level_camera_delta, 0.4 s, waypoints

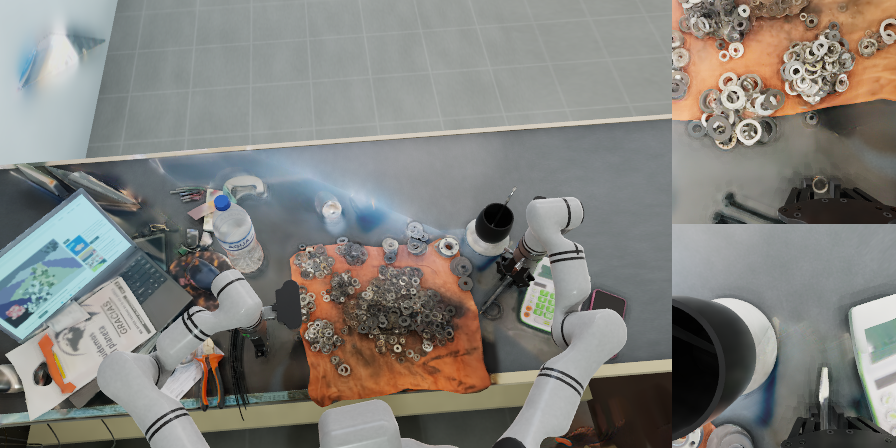R 384 1111 439, 0 100 0, 73 0 -68, 20. L -191 1114 290, -1 100 1, 12 1 -99, 24. Camera 1128, -2 88 47, 100 2 0

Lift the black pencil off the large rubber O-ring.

R500506500500500500499 L500507499500500500501
